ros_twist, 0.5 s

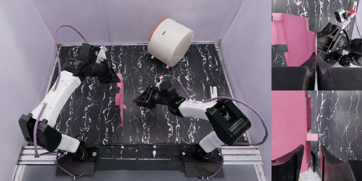R 248 8 113, 40 81 -43, 0 -47 -88, 30. L 287 103 261, 42 -57 -70, 2 -77 64, 1. Camera -194 11 966, 51 1 -86, 0 -100 -1

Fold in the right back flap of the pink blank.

right_twist: {linear: {x: -0.019, y: 0.039, z: -0.054}, angular: {x: 0.12, y: 0.00, z: 0.01}}
right_gripper: {position: 0.010}
left_twist: {linear: {x: 0.000, y: 0.000, z: 0.000}, angular: {x: 0.00, y: 0.00, z: 0.00}}
left_gripper: {position: 0.000}
